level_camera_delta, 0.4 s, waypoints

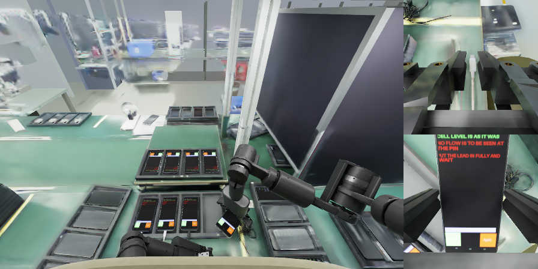R 137 695 336, 10 99 13, 74 1 -68, 73. L 60 720 171, 71 71 2, 2 0 -100, 15. Base. Camera 753, 0 61 80, 100 0 0

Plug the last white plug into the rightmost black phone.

R500500500500516500489 L503506494499501501502 B500500499
